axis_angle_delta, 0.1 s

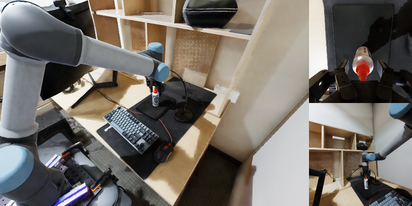R 685 -45 123, 1 1 -100, -4 -100 -1, 56. Camera 114 -456 646, 61 45 -66, 59 -81 0

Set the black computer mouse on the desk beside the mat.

position: -0.7 -0.3 4.9; gripper: 8.5
